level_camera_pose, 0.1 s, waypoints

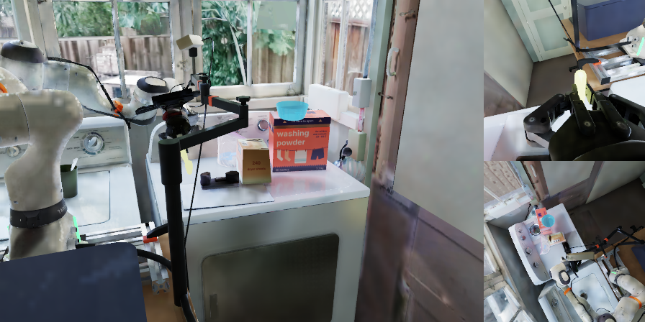R -187 383 1150, 25 44 -86, -96 20 -17, 21. Camera 565, 0 34 94, 100 0 0
R453596537525544414404520483021

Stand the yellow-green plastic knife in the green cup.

R441591538527540413404521480000
